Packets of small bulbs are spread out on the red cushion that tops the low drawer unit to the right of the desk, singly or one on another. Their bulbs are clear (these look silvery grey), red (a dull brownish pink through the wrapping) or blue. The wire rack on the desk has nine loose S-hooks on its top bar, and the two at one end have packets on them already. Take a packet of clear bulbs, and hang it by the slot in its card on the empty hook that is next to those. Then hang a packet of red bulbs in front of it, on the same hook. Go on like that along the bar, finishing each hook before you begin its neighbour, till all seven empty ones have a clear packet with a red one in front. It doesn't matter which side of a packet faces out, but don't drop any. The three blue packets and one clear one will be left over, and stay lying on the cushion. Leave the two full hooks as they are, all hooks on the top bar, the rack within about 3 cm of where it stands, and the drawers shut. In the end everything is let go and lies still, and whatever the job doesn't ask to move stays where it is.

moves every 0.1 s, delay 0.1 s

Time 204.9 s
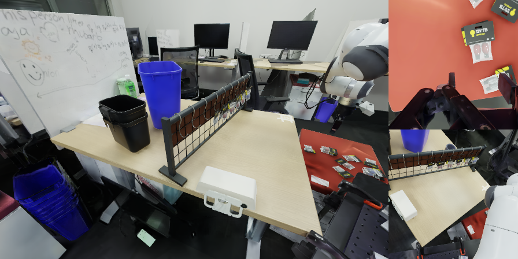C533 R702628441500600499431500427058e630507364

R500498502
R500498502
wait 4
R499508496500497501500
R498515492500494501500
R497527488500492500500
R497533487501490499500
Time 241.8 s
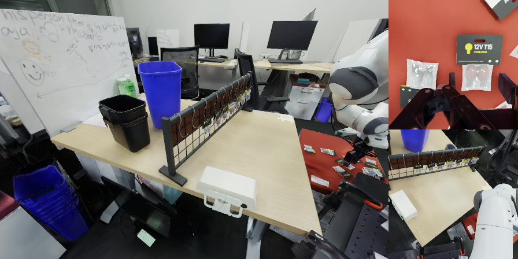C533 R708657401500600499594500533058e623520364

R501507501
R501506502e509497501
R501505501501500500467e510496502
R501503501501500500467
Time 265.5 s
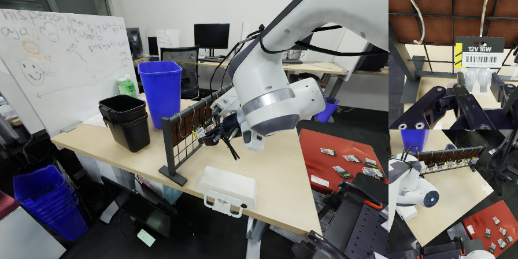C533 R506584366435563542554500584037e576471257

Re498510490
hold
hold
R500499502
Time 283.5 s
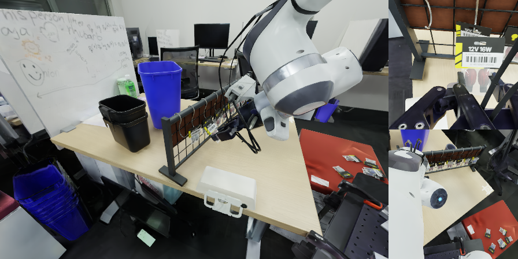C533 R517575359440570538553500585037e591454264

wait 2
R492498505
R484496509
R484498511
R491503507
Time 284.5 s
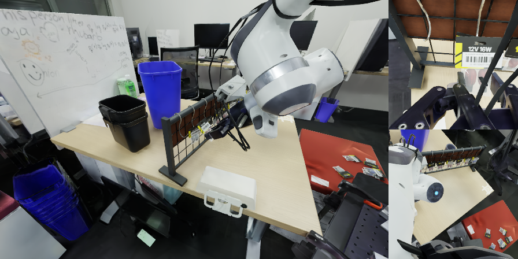C533 R512576362440571537553500585037e587456265

R496507503
R496507502
R495507503500500502490
R494508504501500503490
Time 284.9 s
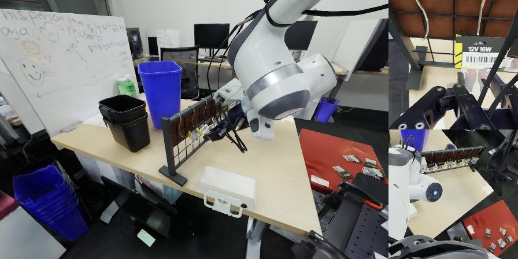C533 R511579363440570537553500585037e584459265

R496506504
R497505502502500502490
R495504502502500504490
R497505504503500504490
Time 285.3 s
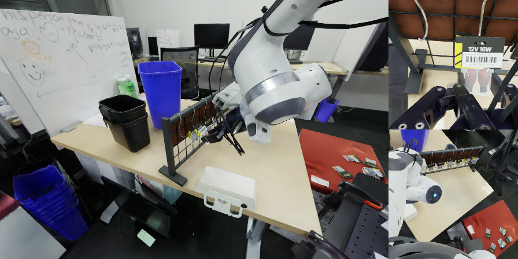C533 R509581364437567539553500585037e581462263

R497506503503500504490
R495504503503500505490
R496502502503500504490e492517482
R500501502e495513486
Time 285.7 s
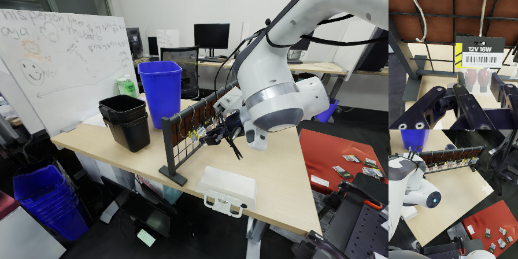C533 R507583365433562541553500585037e578467260

hold
hold
R501499502
hold
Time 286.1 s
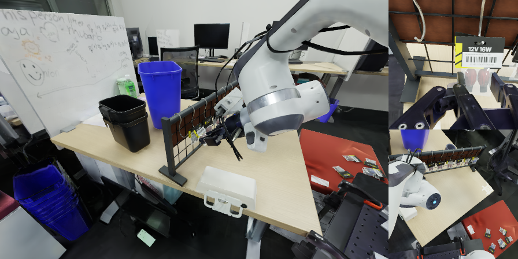C533 R507583365433561542553500585037e577470257

hold
hold
R500500499500500500515
R500500500500500500515
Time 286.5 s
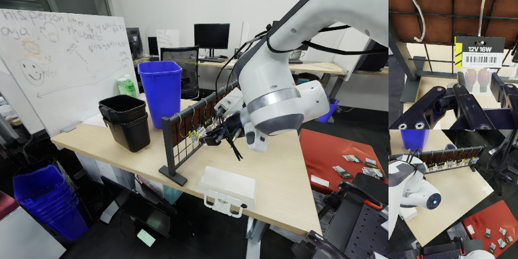C533 R507583365433561542553500585037e577470257

R500500500500500500515
R500499500500500500506
hold
hold
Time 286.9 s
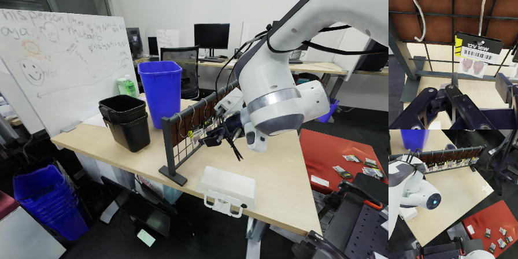C533 R507583365433561542553500585052e577470257

hold
hold
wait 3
R508495497500500499506
R515489493500499499506
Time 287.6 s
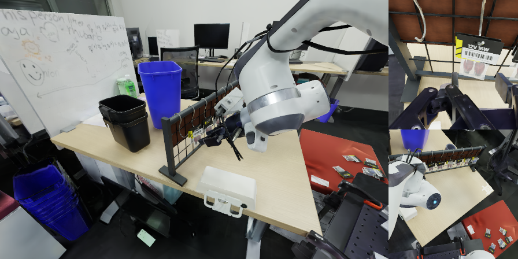C533 R507583365433561542553500585052e577470257

R521485492503496495505
R522487495506492491500e517489490
R525492503508491488500e510495491
R528495507508489488500
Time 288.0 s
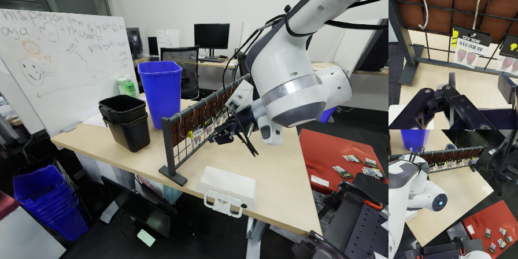C533 R516578363436565540545490589058e583464255

R530500516508489488500
R527502520507489489500
R516504514504493492500
R511504512503494494500
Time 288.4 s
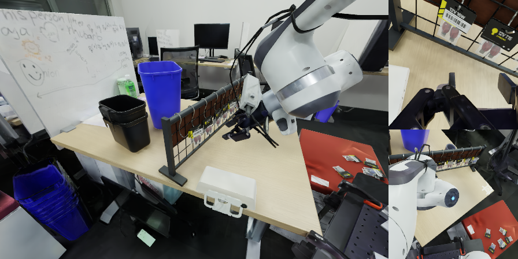C533 R528578369442571538529474592058e584463255

R509505512504494494500
R511505515504494494500
R509505513503495495500
R504503507502497497500
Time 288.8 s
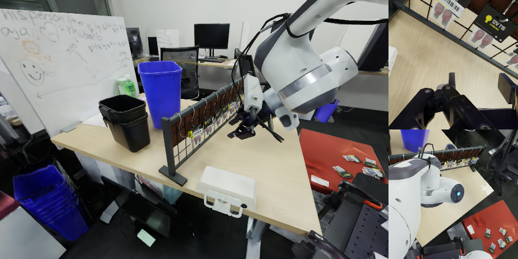C533 R532580373445575537519467593058e581465257

R502503506502498497500
R503504506502497497500
R504504508502497497500
R503503508501497498500
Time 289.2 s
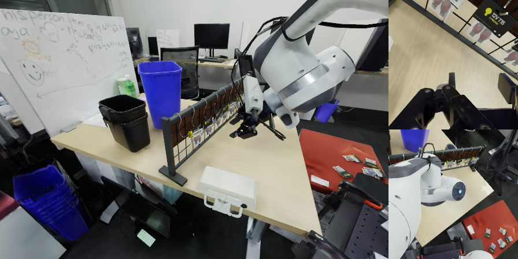C533 R534581375447576537513464593058e579466257

R503503507501497497500
R502503506502498497500
R501502504
R499502501
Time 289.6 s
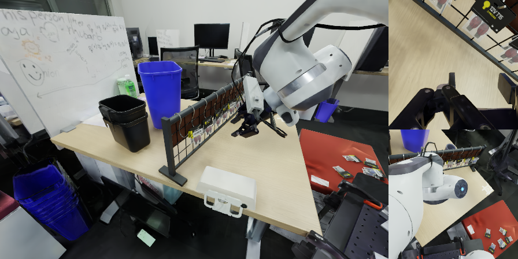C533 R536581377448577536509463592058e578467259

R498500501
hold
hold
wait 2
R500500503e498501503
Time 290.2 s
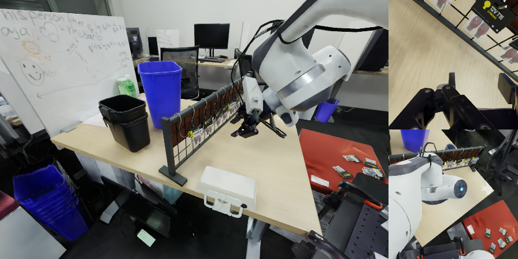C533 R536581378448577537509462592058e578468258

R502499509501499500500e496502506
R504498519503498498500e492504510
R507497529504498497500e488507515
R510496537505497496500e486509520
R514496544506496495500e484511525
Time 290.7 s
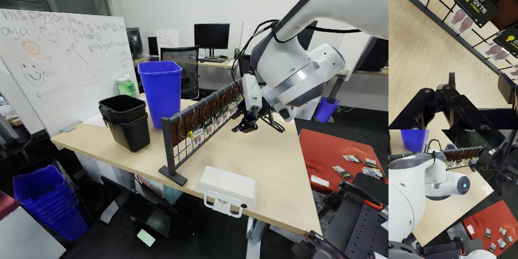C533 R538581385450577539507458591058e575470262

R520497551507496493500e483513530
R525498556508496492500e482515536
R531499560508496490500e483517541
R540501563507495489500e485518547
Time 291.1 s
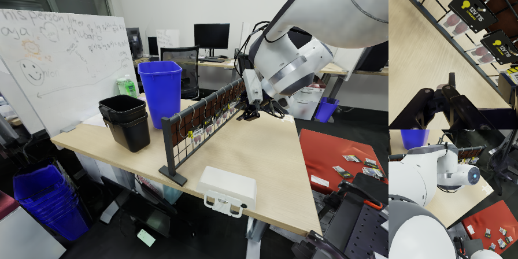C533 R548579408456577546496447585058e568476276

R548503566506494488500e489520553
R557507566505494487500e493522559
R567510565504494485500e498523562
R574514561503494484500e505524564
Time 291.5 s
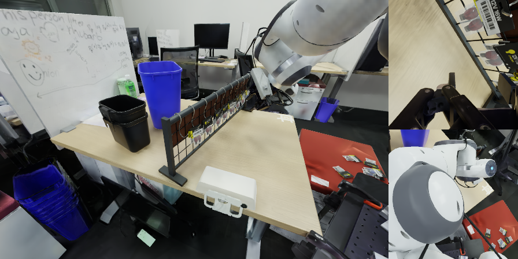C533 R571581434468580550479442579058e564484298

R584517556501494484500e512525566
R593522549499493484500e520526567
R600525542496493485500e528527567
R604528533495493486500e535527564
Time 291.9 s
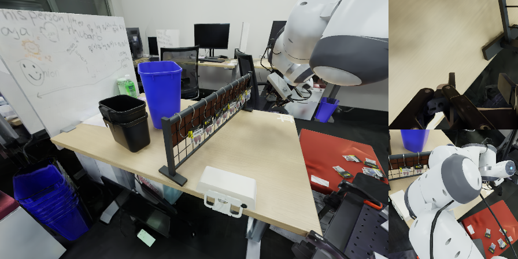C533 R609589455483586548458450576058e571495324

R609532523493493486500e542527560
R610534511492493487500e548526554
R610536501491493489500e553526548
R608537491490493491500e557526542
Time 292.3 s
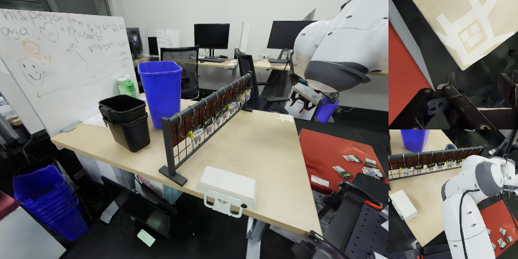C533 R656603461497593537443468575058e589507348

R606539481489494493500e560526536
R600538473489494495500e561525529
R593537466489494497500e560524521
R585535460489495498500e558522515
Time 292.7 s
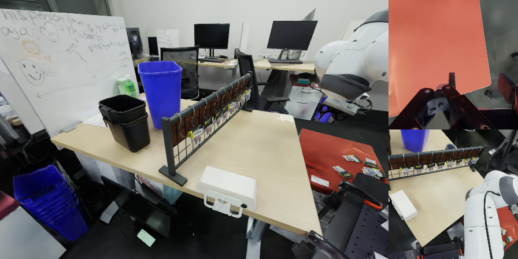C533 R695618452503597524435484574058e610516361

R576534458490495499500e555520509
R565531457491495500500e550518505
R556527458492496501500e545516501
R547523461493496501500e539514498
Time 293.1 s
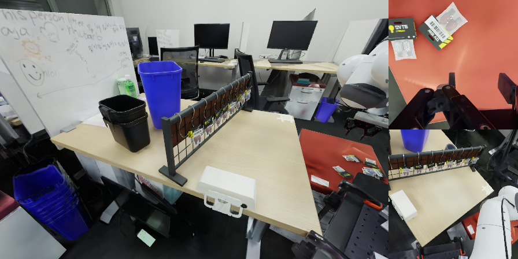C533 R728634433503599510430495571058e633526365

R537519466494497501500e533511497
R528515472495498501500e525509497
R519509481497498501500e518506497
R511504490e510503498
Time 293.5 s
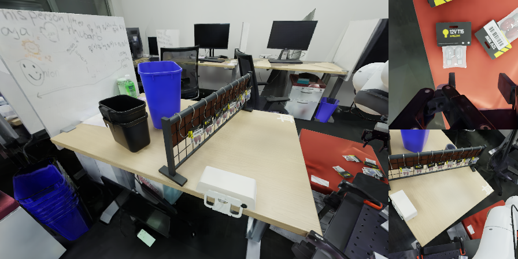C533 R745644415500600501427500569058e647531363

R504499498e504500499
R500497502
R499497502
R500497500
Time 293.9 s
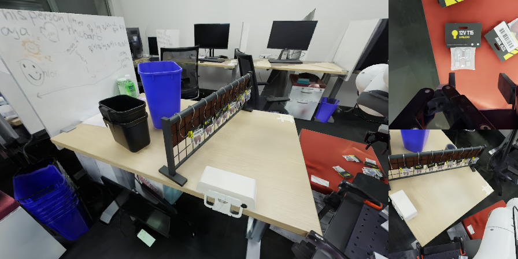C533 R747645414500600500427500568058e650532363

R501497500
R500497501
R500498501
hold
hold
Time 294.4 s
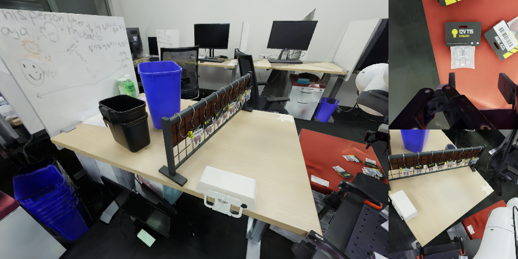C533 R747644414500600500427500568058e649532363

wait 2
R500505495
R501510491499499500500
R502519488e510498499
R503523491500498500500e514497498
R503519494
